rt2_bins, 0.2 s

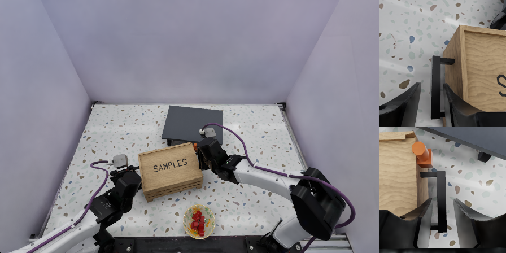R 327 -63 103, 73 20 -65, 24 -97 -2, 31. L 243 233 102, 87 15 -47, 25 -96 15, 30. Camera -110 21 871, 62 -2 -78, -2 -100 2

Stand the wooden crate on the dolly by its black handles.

0 128 128 128 128 128 128 162 128 129 128 129 128 129 166
